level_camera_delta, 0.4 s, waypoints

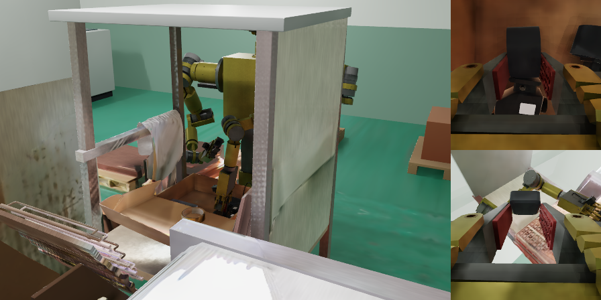R -28 664 1877, 28 -49 -82, -42 70 -57, 32. L -17 824 1527, -16 99 7, 39 -1 92, 31. Camera 863, 0 34 94, 100 0 0

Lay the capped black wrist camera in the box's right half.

R500503500501500500468 L499450499501500500469
